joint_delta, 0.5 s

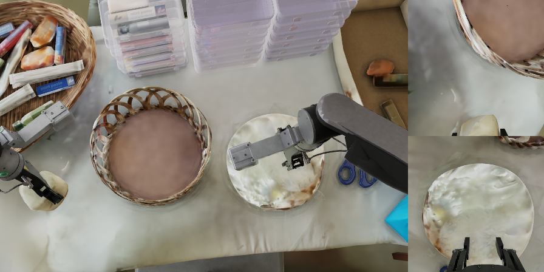R joints 51 50 -74 -107 -15 39 76, 341 -157 95, -1 7 -100, 97 26 1, 41. L joints -91 76 127 -100 -52 50 -40, 274 358 73, -17 -17 -97, -69 -68 24, 68. Camera 165 17 1042, 22 0 -98, -1 -100 0

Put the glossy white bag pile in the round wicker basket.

R522489430533543493431499 L499500500500500500500459
